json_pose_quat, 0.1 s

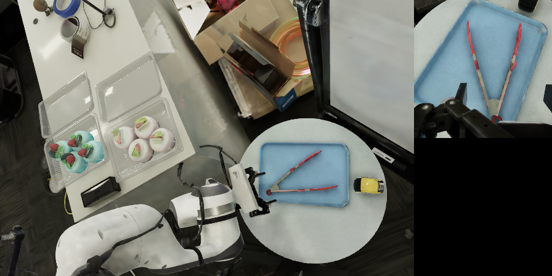R 474 -15 -238, 28 -57 -78, -90 -44 0, 88. Camera 465 -190 717, 16 39 -91, 9 -92 -38
{"arm": {"position": [0.474, -0.015, -0.238], "rotation": [0.178, 0.799, -0.500, 0.284], "gripper": 0.088}}

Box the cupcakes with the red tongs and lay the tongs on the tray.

{"done": true}
